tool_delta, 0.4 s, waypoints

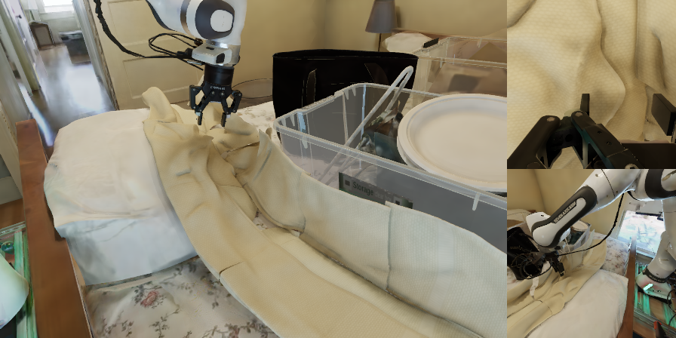R -130 369 876, -23 97 -8, 92 25 31, 62. Camera 546, -2 51 86, 100 4 0

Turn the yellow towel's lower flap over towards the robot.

R498501500500500500501
